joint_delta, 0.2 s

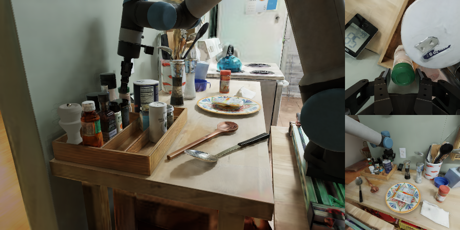R joints -195 -67 97 -127 -81 128, 658 -1 125, 16 13 -98, -60 80 1, 44. Camera 128 645 311, 44 -84 -34, -89 -46 0

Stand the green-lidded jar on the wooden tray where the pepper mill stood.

R499495498504502499520
